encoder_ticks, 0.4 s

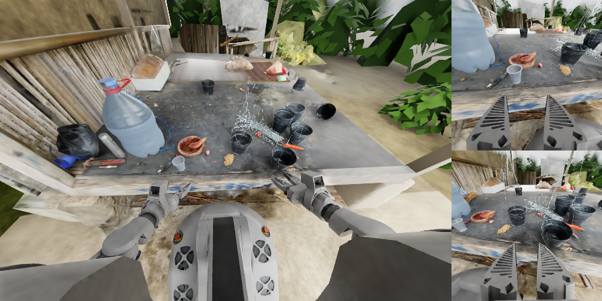R joints -118 -3 22 -156 10 -33 20, 324 -272 172, 81 15 -57, 18 -98 0, 60. L joints 110 4 -4 -148 -1 36 -7, 339 215 101, 78 -11 -62, -13 -99 0, 102. Base. Head -5 50. Camera 46 19 699, 64 -7 -76, -7 -100 3
711,2012,2299,273,2167,1671,2271,60,3302,2098,2007,361,2038,2455,1966,102,0,0,2048,1996,2613

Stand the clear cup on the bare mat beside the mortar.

711,2012,2299,273,2167,1671,2271,60,3302,2098,2007,361,2038,2455,1966,101,18,7,2049,1996,2612
